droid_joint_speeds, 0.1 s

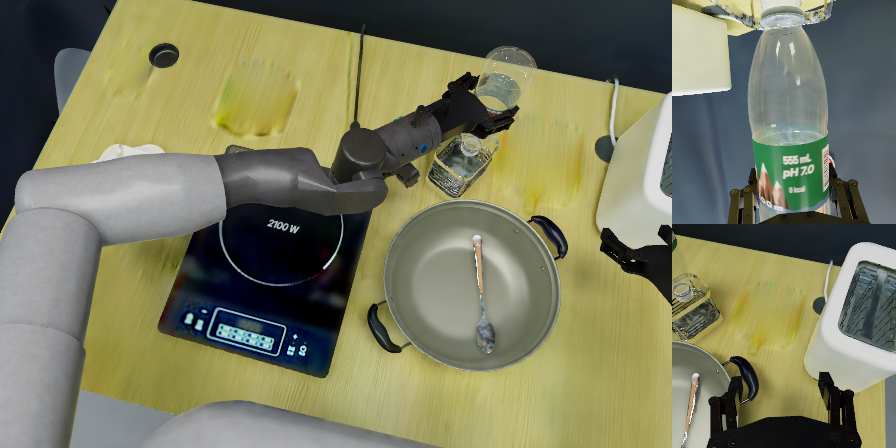R joints -6 17 22 -117 -10 55 48, 467 -317 210, 78 23 -58, 30 -95 2, 72. L joints -69 22 95 -75 102 4 -16, 615 -93 243, 73 -63 -25, 65 76 0, 58. Camera 131 21 884, 34 9 -93, 25 -97 0

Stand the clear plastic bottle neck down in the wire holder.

[0.00, 0.00, 0.00, 0.00, 0.00, 0.00, 0.00, 0.00, 0.16, -0.11, 0.08, 0.34, 0.09, 0.22, 0.25, 0.27]
